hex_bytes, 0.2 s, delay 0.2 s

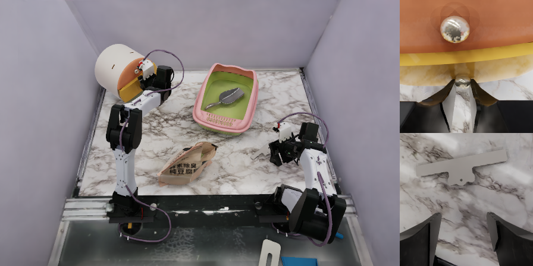R 324 887 380, -30 84 46, 88 5 48, 68. L -285 812 724, -72 26 64, 67 3 74, 21. Camera 951, -1 87 49, 100 2 0

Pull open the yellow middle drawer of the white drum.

8098027FC8008008003B67A98106B8800800800FFF
